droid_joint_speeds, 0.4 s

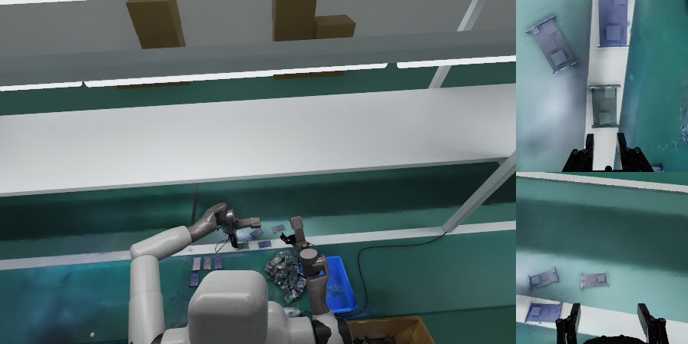R joints -7 13 1 -125 6 60 7, 471 -230 129, 81 13 -57, 16 -99 0, 70. L joints -86 16 104 -71 -35 53 -52, 482 36 56, 2 -11 -99, -99 -11 -1, 28. Camera -121 -63 1201, 68 -3 -73, -7 -100 -3

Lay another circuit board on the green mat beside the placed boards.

[0.00, 0.00, 0.00, 0.00, 0.00, 0.00, 0.00, 0.00, 0.03, -0.03, 0.00, 0.04, 0.00, -0.01, 0.02, 0.60]
